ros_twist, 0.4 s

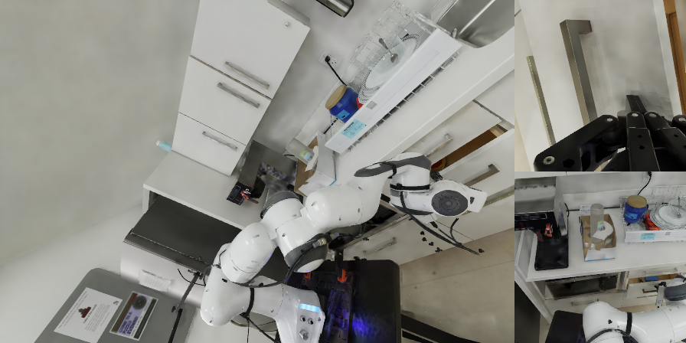R 552 -317 -231, 64 41 -65, 71 -1 70, 0. Camera -15 -772 544, 50 85 -15, 30 -34 -89

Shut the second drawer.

twist: {linear: {x: 0.059, y: 0.016, z: -0.001}, angular: {x: 0.00, y: -0.01, z: 0.00}}
gripper: {position: 0.000}
